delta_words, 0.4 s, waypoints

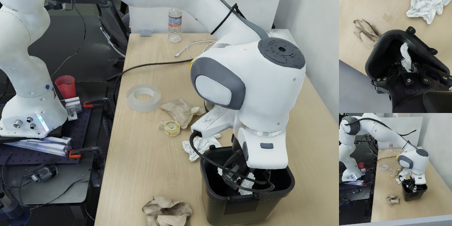R 162 553 346, -1 100 0, 73 0 68, 32. Camera 656, 0 69 72, 100 0 0

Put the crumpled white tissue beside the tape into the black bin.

R right 1 down 29 near 1 tipaway 0 close 32
